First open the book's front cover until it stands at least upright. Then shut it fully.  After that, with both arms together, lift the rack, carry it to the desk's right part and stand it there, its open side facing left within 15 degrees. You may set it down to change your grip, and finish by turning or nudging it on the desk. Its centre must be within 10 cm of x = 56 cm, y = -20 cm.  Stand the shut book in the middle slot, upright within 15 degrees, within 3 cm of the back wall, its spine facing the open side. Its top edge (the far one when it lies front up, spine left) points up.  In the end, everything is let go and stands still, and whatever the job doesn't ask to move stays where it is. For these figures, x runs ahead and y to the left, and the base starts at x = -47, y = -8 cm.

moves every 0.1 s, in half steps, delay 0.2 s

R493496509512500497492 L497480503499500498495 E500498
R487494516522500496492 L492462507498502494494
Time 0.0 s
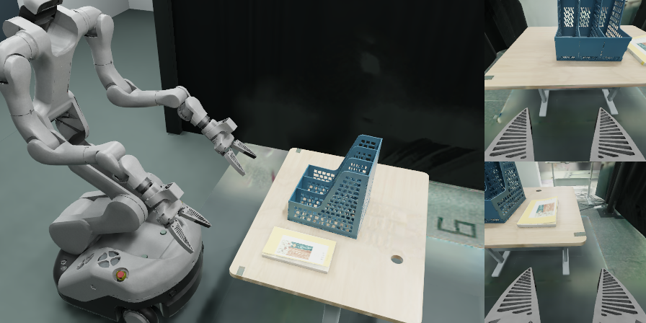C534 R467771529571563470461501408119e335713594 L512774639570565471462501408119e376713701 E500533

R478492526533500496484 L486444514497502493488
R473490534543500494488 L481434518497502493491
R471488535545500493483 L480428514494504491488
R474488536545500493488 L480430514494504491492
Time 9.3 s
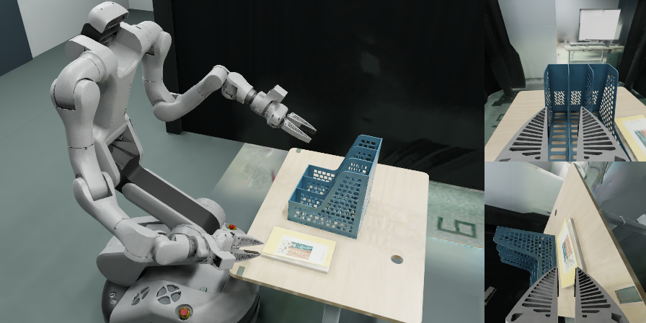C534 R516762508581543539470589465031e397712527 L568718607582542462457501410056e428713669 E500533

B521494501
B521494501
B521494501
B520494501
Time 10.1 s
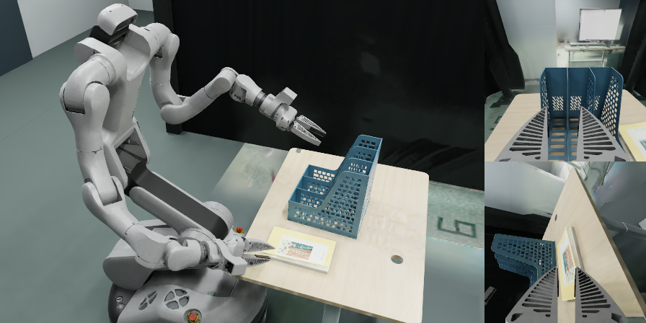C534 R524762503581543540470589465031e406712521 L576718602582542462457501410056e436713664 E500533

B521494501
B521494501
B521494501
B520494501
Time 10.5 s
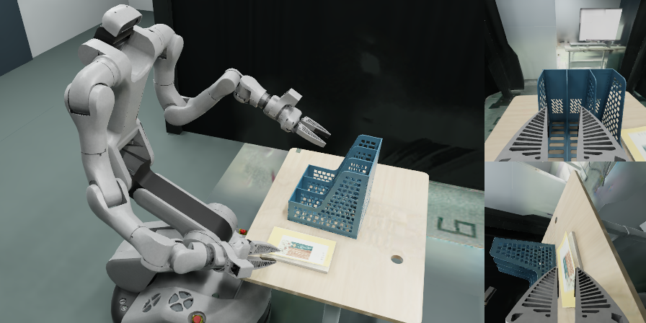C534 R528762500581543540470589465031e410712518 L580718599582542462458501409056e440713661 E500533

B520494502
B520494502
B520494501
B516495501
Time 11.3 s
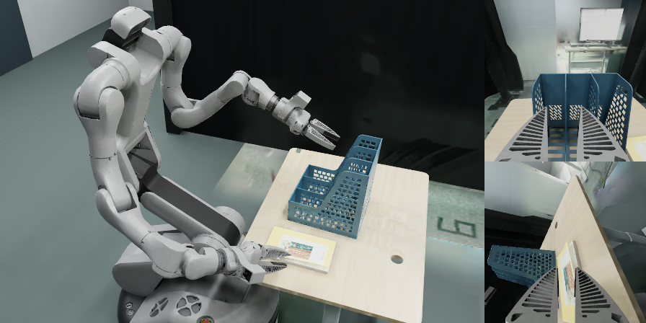C534 R536762496581543540470589465031e417712514 L587718595582542462458501409056e447713656 E500533

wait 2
R514518510
R530534517500502500500
R544548522
R555552529e512496498
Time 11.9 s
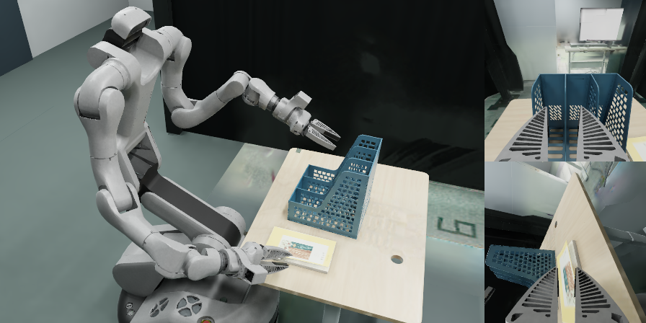C534 R538766498581543540470589465031e418712514 L587718595582542462458501409056e447713656 E500533

R556534524e515496495
R550514508
R550498514
R547496517
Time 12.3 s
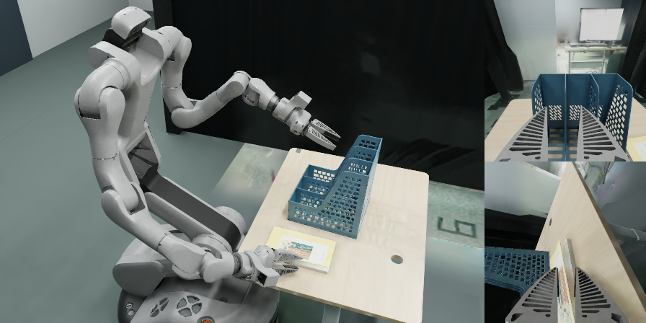C534 R548774504581543540469589466031e422711514 L587718595582542462458501409056e447713656 E500533

R545484513502502493500
R545470511502502489500
R528470513488506485500
R512472517475512484500
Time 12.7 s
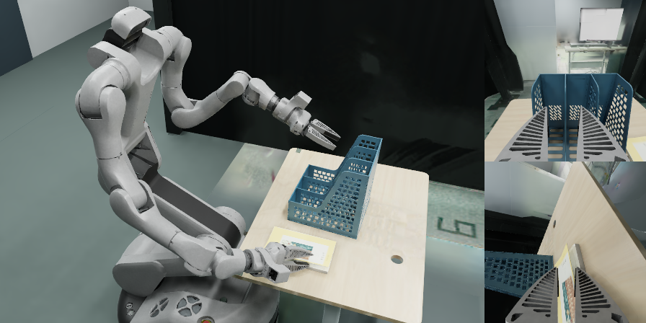C534 R556772507582540539472590467031e425711516 L587718595582542462458501409056e447713656 E500533

R497484527469514486500
R493488528467514486500
R494484525466514489495
R494480525465514491495
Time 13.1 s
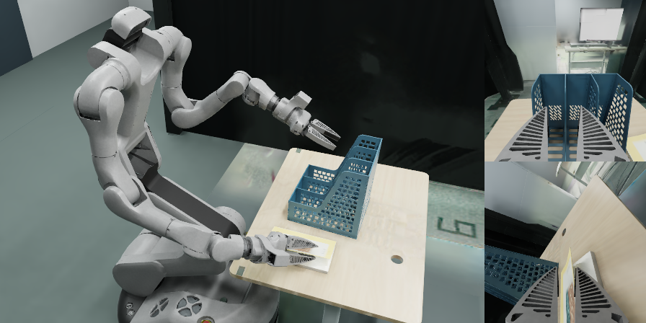C534 R559766510589537526479585452031e416714527 L587718595582542462458501409056e447713656 E500533

R501470532465508498493
R506464534465504504495
R513460536463502509494
R515462535464502511500
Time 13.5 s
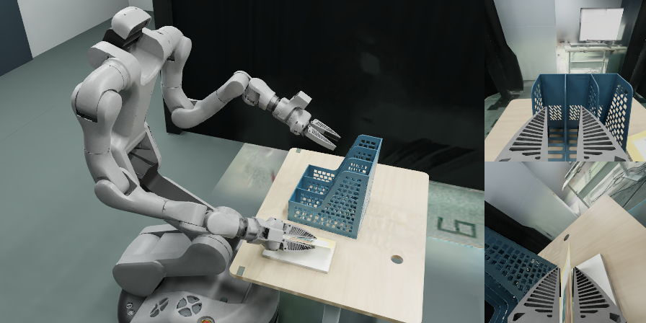C534 R559762516592539510477571433022e406715540 L587718595582542462458501409056e447713656 E500533

R515464535464500511495
R517466534464500511500
R515472524473500508500
R512476515482500504500
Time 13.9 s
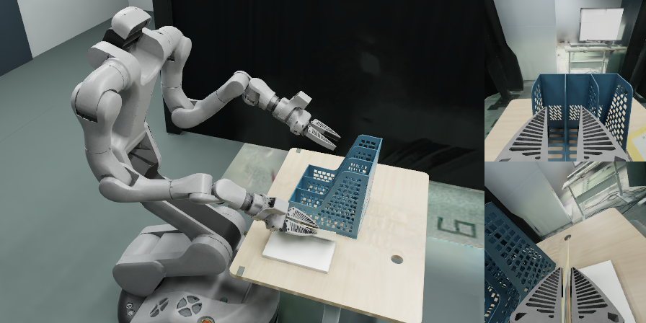C534 R562755526587549496471545415013e406714546 L587718595582542462458501409056e447713656 E500533

R508486504492502503487
R504490501498500501487
R503494497
R502494495
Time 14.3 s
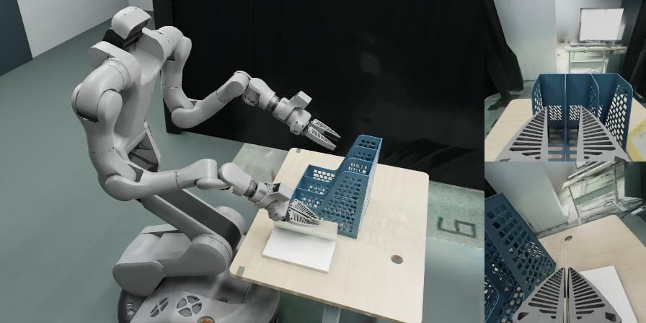C534 R563753528586550492470538413005e408714548 L587718595582542462458501409056e447713656 E500533

R502494495
R502494495
R501496497
hold
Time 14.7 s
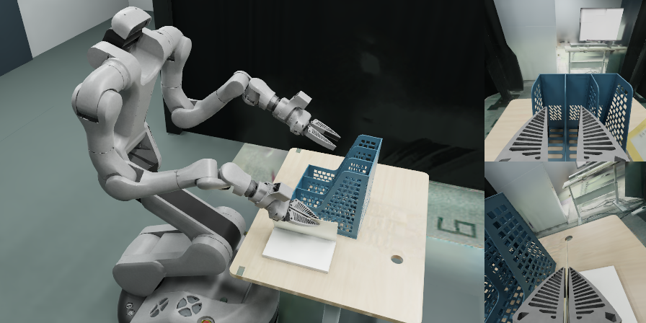C534 R563753528586551492470538412005e408714547 L587718595582542462458501409056e447713656 E500533

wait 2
R495494504494494500497
R488490509488486502497
R477490519482478504497
R470490524478472504497
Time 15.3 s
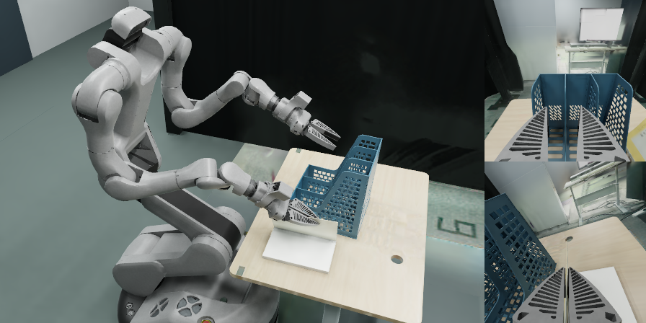C534 R562751529586551494474534410005e407714544 L587718595582542462458501409056e447713656 E500533

R466494523476470504497
R465496521474470503497
R462496524475470503497
R459498523477470502497
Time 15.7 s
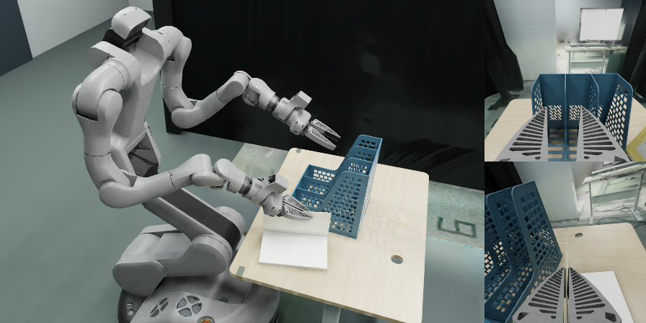C534 R556749535585552504493519402005e403716534 L587718595582542462458501409056e447713656 E500533

R455498523477468500497
R451500524476468498497
R449502525478468497497
R446504526480468497497
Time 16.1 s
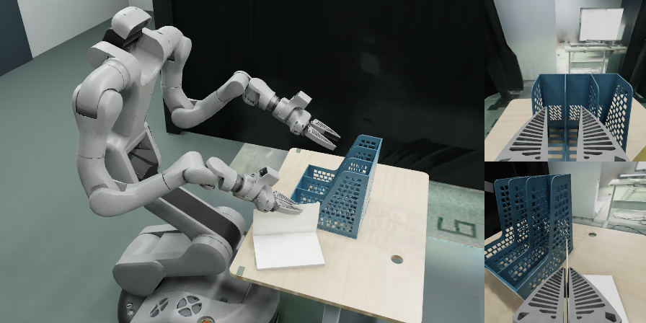C534 R548748540583554514513505401005e398715521 L587718595582542462458501409056e447713656 E500533

R441506526482468496497
R440506528482468496497
R436506528483466493497
R434506528485466493497
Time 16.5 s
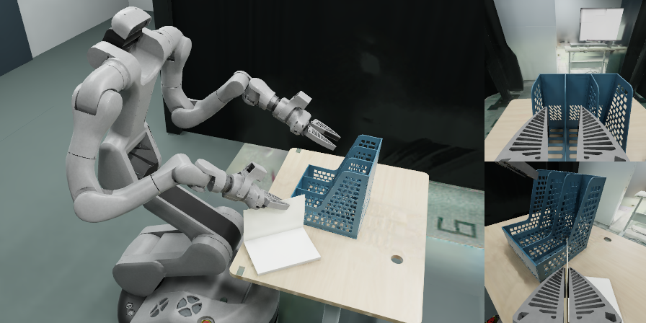C534 R538748547580554526536491407005e391710506 L587718595582542462458501409056e447713656 E500533

R429510528485466495497
R428510530487464494497
R427510528489464493497
R425510529490464495497
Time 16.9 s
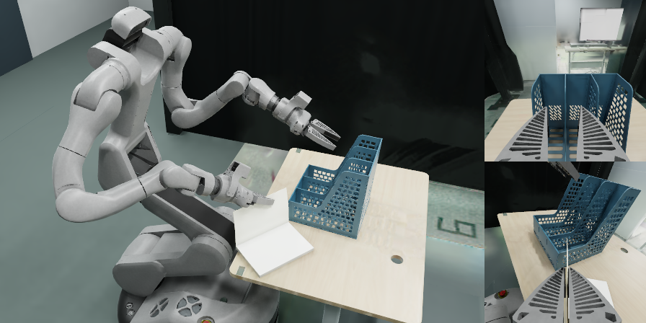C534 R525748553575553539556479420005e383702492 L587718595582542462458501409056e447713656 E500533

R427508527492464495497
R428506524494464496497
R427510522495464498497
R429510521497462497497
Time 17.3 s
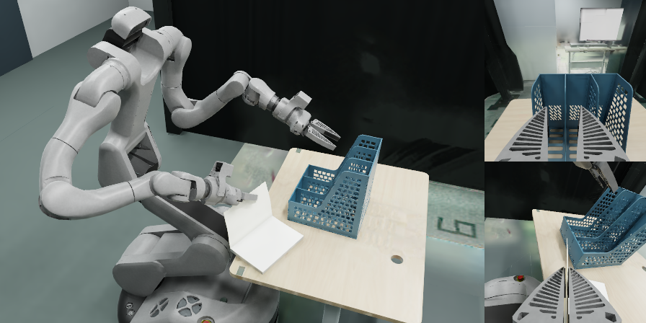C534 R510749560565553555574471439005e377691482 L587718595582542462458501409056e447713656 E500533

R431508521497462497497e493478486
R432506518497464497497e495488493
R447506517499474498497
R464506511500482500497
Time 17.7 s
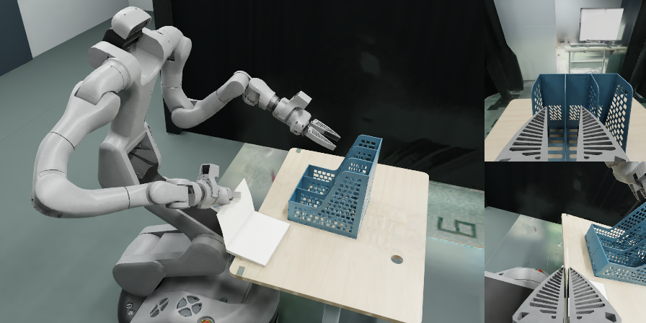C534 R496750564549553569587468463005e376684476 L587718595582542462458501409056e447713656 E500533

R481504505500490500521
R496500499500498500521
R499502498500500500515
Re496506506
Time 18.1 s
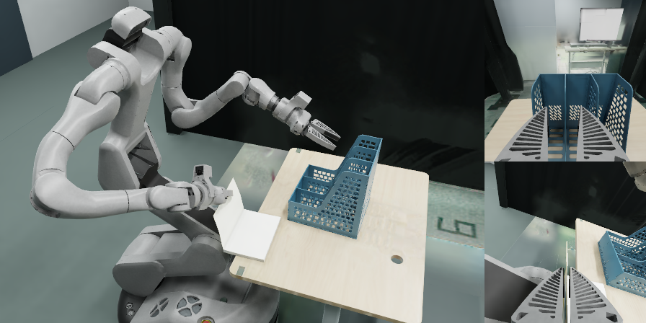C534 R489750566542553574590467473016e376683476 L587718595582542462458501409056e447713656 E500533

hold
R497504503
hold
hold
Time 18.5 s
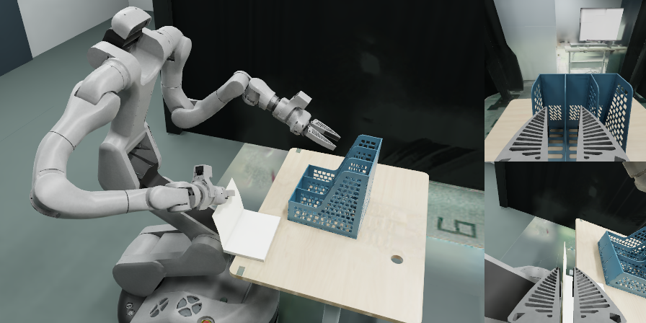C534 R490750566542553574590467473023e376684476 L587718595582542462458501409056e447713656 E500533

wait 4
R511500496503500509500
R519498493506500517500
R539492490509502524500
R546490487512502532500
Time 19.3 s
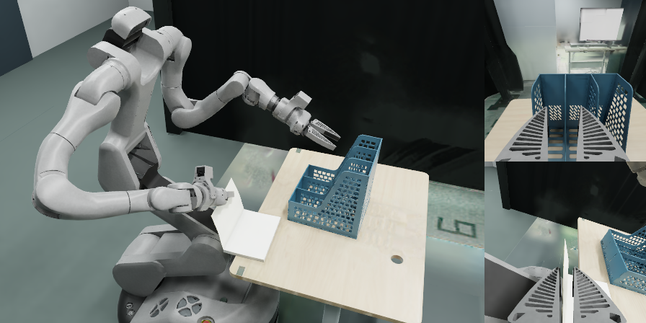C534 R489751566538554575592472473023e379686477 L587718595582542462458501409056e447713656 E500533

R560484483512504532507
R564484483512504532507
R570488481513508529512
R579488478513512529509
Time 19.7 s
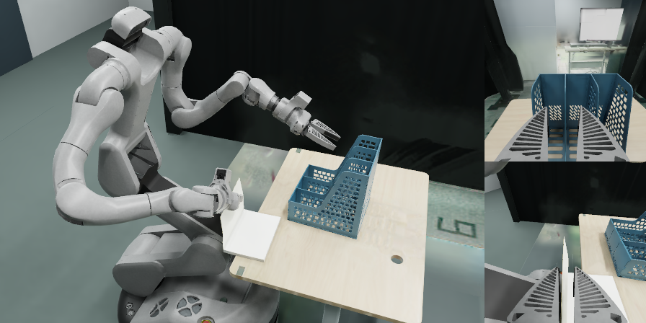C534 R498752563524556579596501471028e395694480 L587718595582542462458501409056e447713656 E500533

R579510478511512524513
R585526478507512514510
R570540483505510509509
R559544487504508505506e555502516
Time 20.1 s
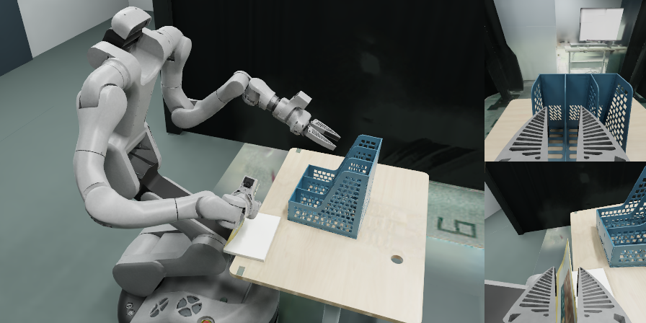C534 R511754559520554581591519464042e410699484 L587718595582542462458501409056e447713656 E500533

R546544492503506501506e545500511
R548538487502506499500
R547530489
R551520488
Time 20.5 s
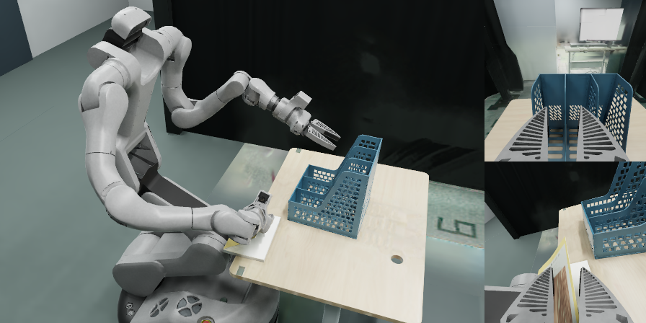C534 R521765556523553581588524460050e420700488 L587718595582542462458501409056e447713656 E500533

R557486492495500493500
R558460500489500487500
R547432517480498480500e500476464
R536414528474498475500e486474456
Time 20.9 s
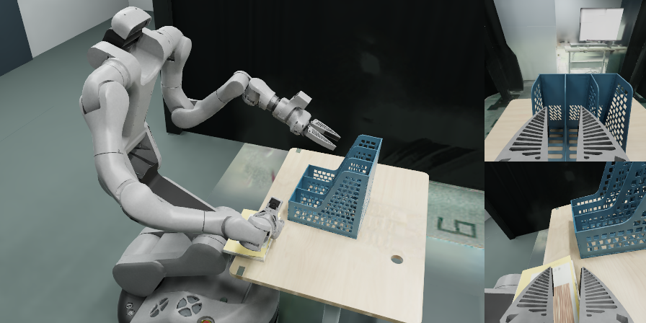C534 R532766554525555580589520458051e427700491 L587718595582542462458501409056e447713656 E500533

R537430548480498480500
R544460567486498486500
R545484584495498493500
R548496585
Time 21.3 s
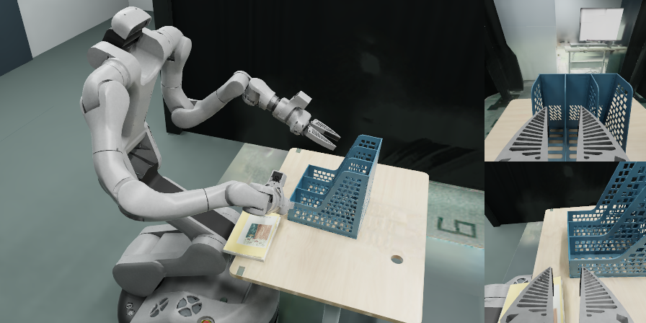C534 R538755561532562572590503457051e429697488 L587718595582542462458501409056e447713656 E500533

R538502563
R528498543
R516500520
R506498506
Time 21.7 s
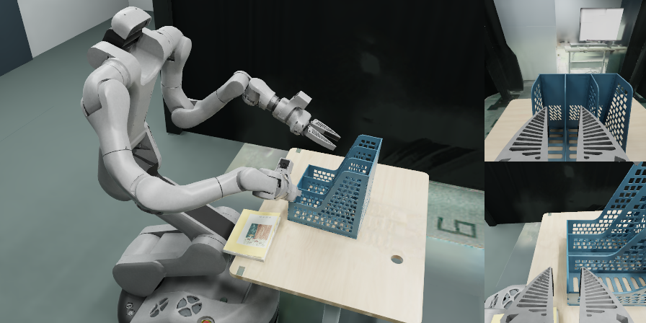C534 R546754576533562571591501458051e436699495 L587718595582542462458501409056e447713656 E500533

hold
hold
R504512505497500499500 L518508491
R508526510 L536516483
R507530514 L561520476500500500500
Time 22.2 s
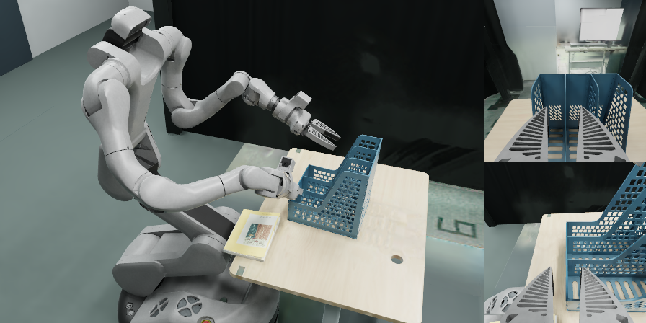C534 R547756577533562571591500458051e438699498 L588719594582543462458501409056e449713655 E500533

R507532514 L575524473
R505530513499500498496 L571520474499500498494
R502528512 L562516477499500498494
R502526512500500500493 L553514483502500499491
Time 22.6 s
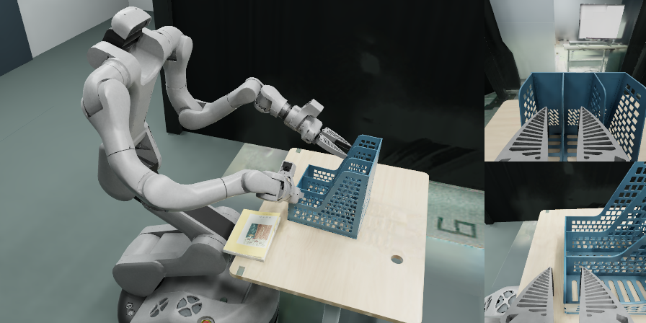C534 R549761579533563571591499458050e439700500 L598724588581543461457500410054e456713652 E500533

R502526510500500500495 L548514485502500499494
R501520508 L537508491501500497495
R500514506 L526504497
R499506504500500500460 L515500501501498497460
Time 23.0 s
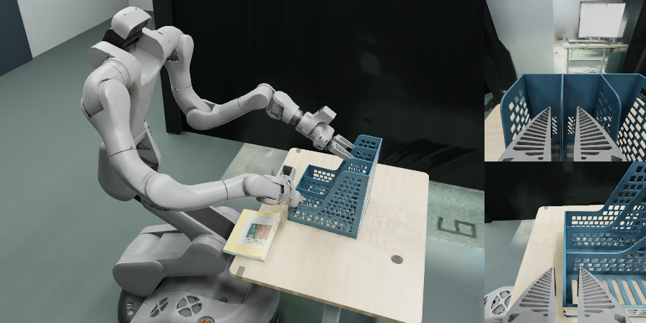C534 R549767581534563570590499457042e439701503 L608729584581544461456499410042e464711650 E500533

R498502505500500500460 L507498502501498497460
R497502503500500500481 L505496502500500500482
R499502503500498500494 L503498501
R497502503500498500494
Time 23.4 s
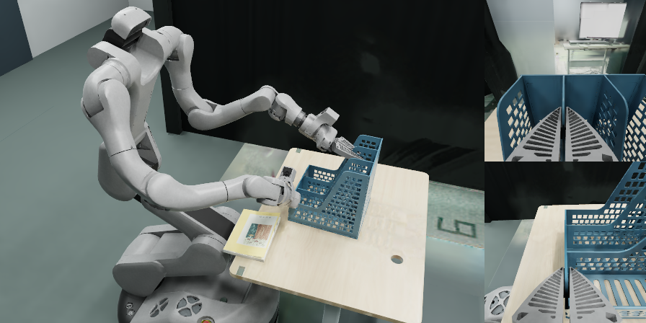C534 R550768581534563570590499457007e439701504 L610729584581543461457500410005e465711649 E500533

R497502503500500500494
hold
hold
hold
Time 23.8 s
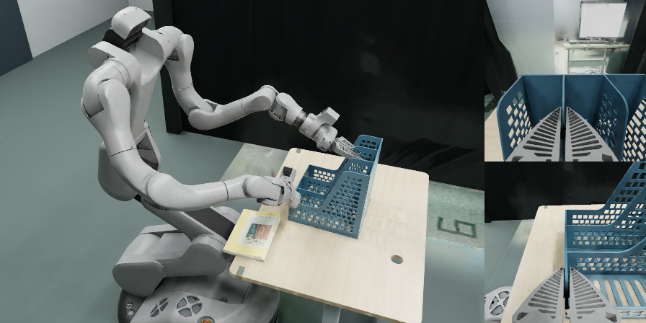C534 R550768582534563570590499457007e439701504 L610729584581544461457500410005e465711649 E500533

hold
R498490501 L500486500
R498476501 L500474500
R500472500 L502466499
R503472508502504499494 L504464499499504496496
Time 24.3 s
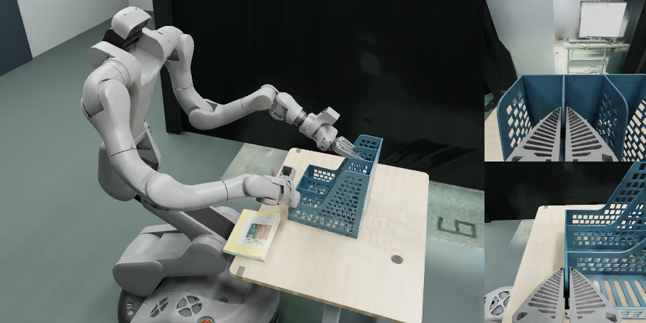C534 R549767582534563570591499458007e439701503 L610729584581544461457500410005e466711649 E500533

R504474516503508501494 L506466500499508496496
R504474522503510501494 L504468501501508497496
R503478520500508500494 L505472502501506497496
R504482522500508500494 L505478502499508498496
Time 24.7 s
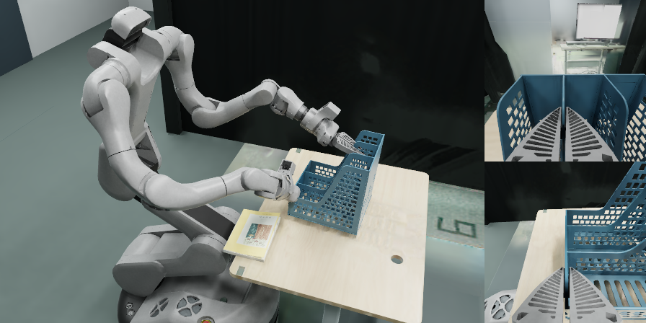C534 R550762583536563569589499454007e438701503 L610724584580544458454500411005e468709651 E500533

R506486528503510501494 L505482502499512498496
R505486530503512501494 L505484502500512500496
R503490520502508499494 L504486501499508498496
R503492520502508499494 L504488501499508498496
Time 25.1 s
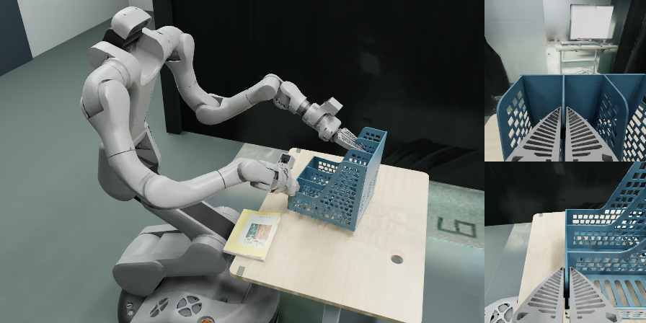C534 R551760588540563566586499449007e437703505 L611721584577544453448500415005e471707655 E500533

R505490526503510501494 L504486501499510498496
R506488530503512501494 L507484502501512497496
R506488530502512499494 L507484502501512497496
R506488530502512499494 L505484502499512498496
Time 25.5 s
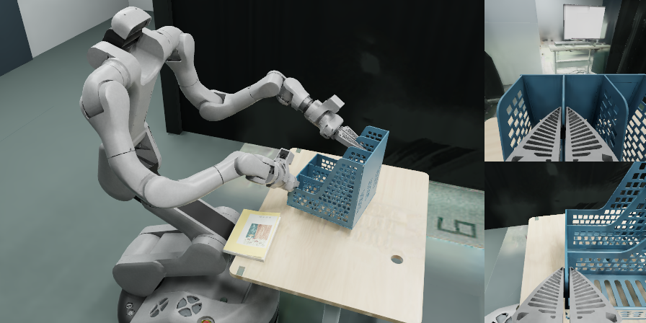C534 R551758592545563563582499443007e436705509 L611720584573544448442500418005e474705660 E500533

R506488530500512500494 L505486502499510498496
R505492519500508500494 L505488502499506498496
R504492518503506501494 L504488501499506498496
R507490519503508501494 L504486499499508498496
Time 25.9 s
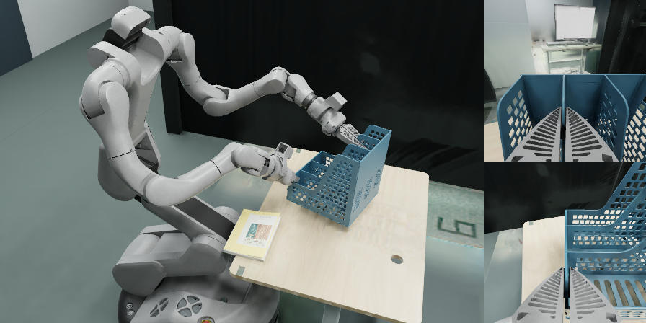C534 R553757597550563559577499436007e435707515 L612719585569544443436500423005e476701664 E500533

R507490519502508499494 L504484501499508498496
R506492517502506499494 L504486501499508498496
R505494515500506500494 L502488499499508498496
R504494511 L502488499
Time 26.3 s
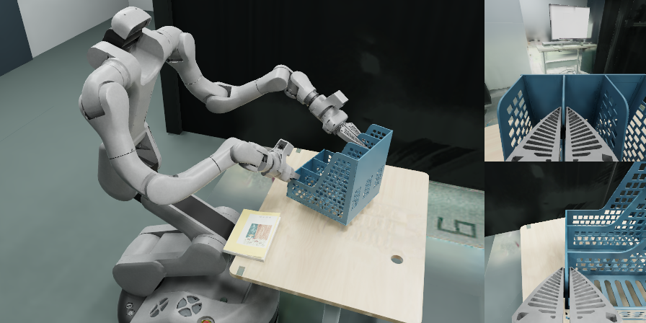C534 R554756600553563557574499433007e435708519 L612718585565544439432499427005e478699667 E500533

R503494509500504500494 L502488499499504496496
R503494509502506499494 L503488497
R504494511 L502490499499504498496
R502496512501504502494 L502492499501504497496
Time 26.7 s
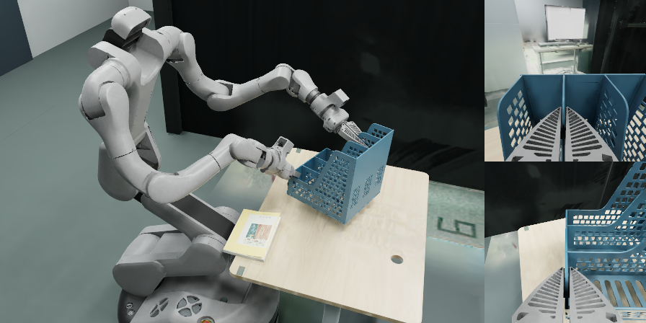C534 R554755602555563555572499430007e435708522 L613717585564544437430500429005e479697668 E500533

R505496509 L502490499501506497496
R505496509500504500494 L501490497
R505496507500506500494 L501490497499504498496
R505498507 L501492497499504498496
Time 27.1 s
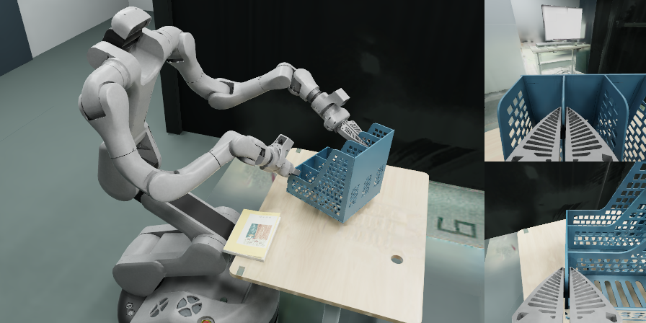C534 R555755605556563554570499429007e434709525 L613716585562544435428500431005e480696670 E500533

R505496507502504499494 L501492497499504498496
R505496507502504499494 L501490497499504498496
R505496507500506500494 L501490497499506498496
R505496509 L504490499
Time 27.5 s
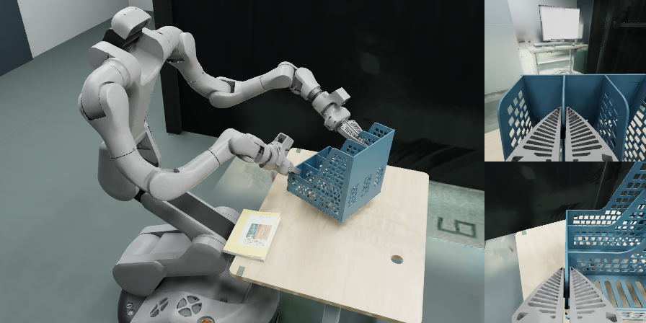C534 R555755606557563553568499427007e434709528 L613716585561544434426500433005e481695670 E500533

R503496508500504500494 L502492499
R501498504 L502494499
L501496497
L501496497
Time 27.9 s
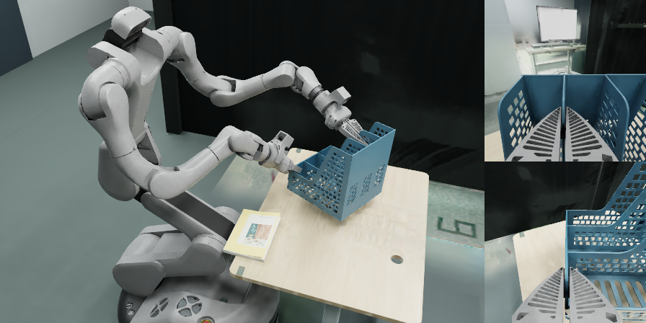C534 R556754607559563551566499425007e434709530 L613715585560543432425500434005e482694671 E500533

L499496498
L500496500
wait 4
B502497495
B502495489
B502494484
B502493482
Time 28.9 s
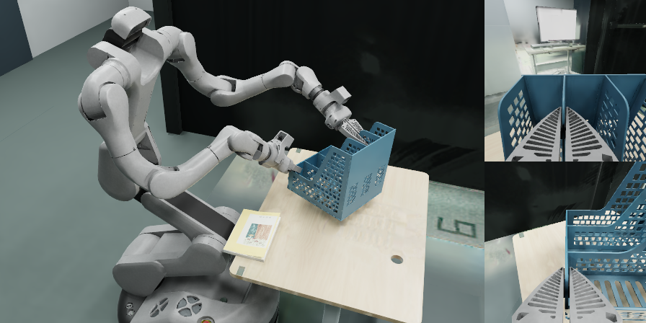C534 R556754607560563550565499424007e433709531 L613715585559543432425500434005e482694671 E500533

B501493481
B501493481
B501493481
B502493481
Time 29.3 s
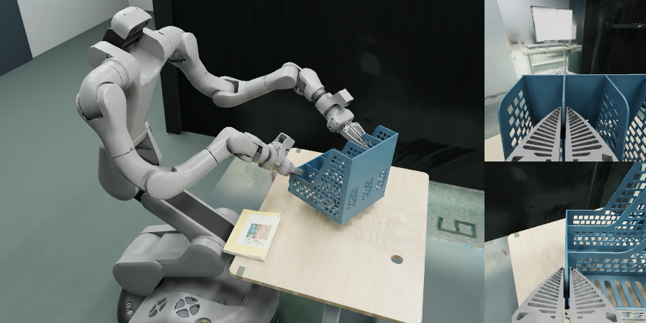C534 R557754602561563548563499422007e432709530 L613715578557543430422500437005e485694669 E500533

B502493481
B502493481
B502493481
B502493481
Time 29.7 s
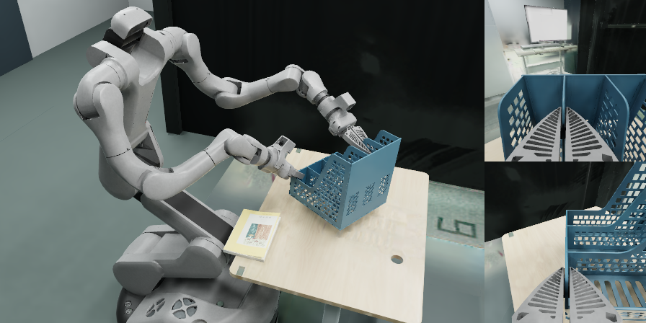C534 R558754596563563546559499419007e430709530 L613715569554543428420500441005e489694666 E500533

B502493481
B502493481
B502493481
B501493480
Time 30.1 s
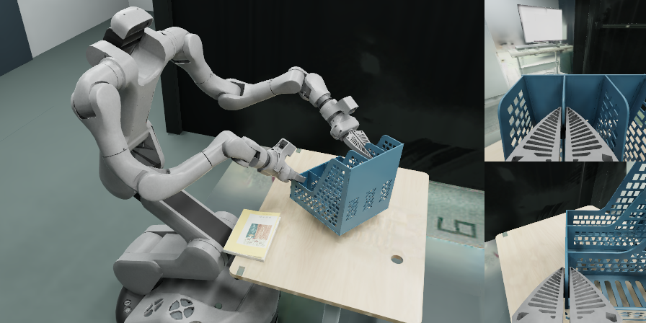C534 R559754591565563543557499418007e428709529 L612715563551543426418500443005e492694663 E500533

B501493480
B501493480
B501493481
B501493481
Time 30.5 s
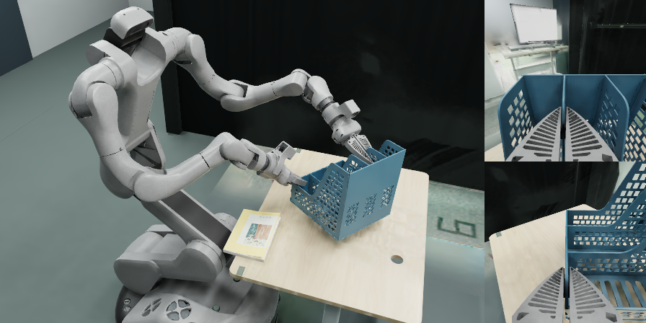C534 R559754585567563541553499415007e426709529 L611715555548543424415500447005e495694660 E500533

B501493481
B501493481
B501493481
B501493481
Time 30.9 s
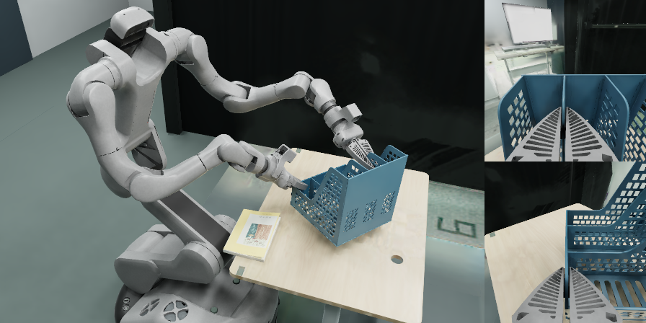C534 R559754580568563538550499413007e424709529 L610715547545543422413500450005e498694657 E500533

B501493481
B501493481
B501493481
B501493481
